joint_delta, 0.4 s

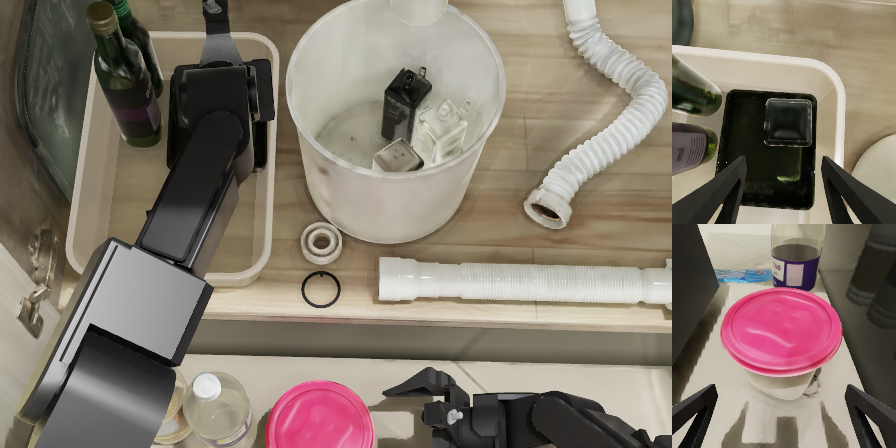R joints -32 24 75 -54 -10 39 -29, 339 -40 113, 1 92 -40, 100 -1 0, 100. L joints 53 -5 -32 46 25 26 -58, 688 165 330, 57 8 -82, 13 -99 -1, 57. Camera 107 22 1234, 42 1 -91, 3 -100 0

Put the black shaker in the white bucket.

L511507506467510488522501
